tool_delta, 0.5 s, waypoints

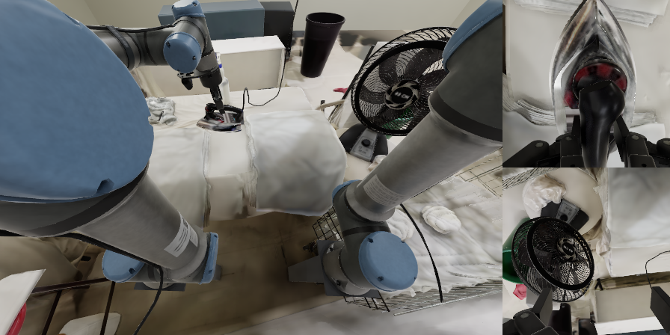R 549 -62 296, -2 88 48, -100 -2 0, 87. L -129 421 587, 11 99 6, -26 -3 96, 31. Camera 660, -1 82 57, 100 1 0

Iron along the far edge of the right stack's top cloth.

R500500500500500500501 L501500501501500500470
